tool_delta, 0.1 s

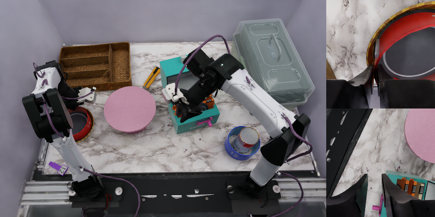R 50 700 353, -66 67 -35, -47 0 88, 22. L -403 905 509, 26 97 0, 2 0 -100, 3. Camera 956, -1 88 48, 100 1 0

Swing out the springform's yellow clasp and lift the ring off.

R500500500500500500501 L512503462499500500497
